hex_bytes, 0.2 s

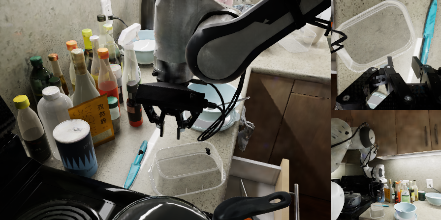R 12 478 528, -3 100 -2, -98 -3 20, 38. Camera 593, 0 61 79, 100 0 0

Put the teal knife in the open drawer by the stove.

7D99497F87F080A843942
